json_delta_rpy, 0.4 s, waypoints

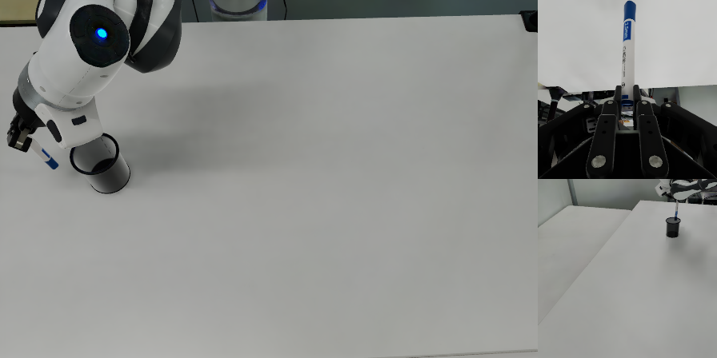R 672 -313 189, -6 -67 -74, 100 -8 -1, 16. Camera 1066 116 852, -43 0 -90, -3 100 2

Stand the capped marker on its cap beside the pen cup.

{"arm": {"position": {"x": 1.0, "y": -1.7, "z": -29.9}, "rotation": {"roll": -2.2, "pitch": -0.1, "yaw": 0.0}, "grip": 0.00}}
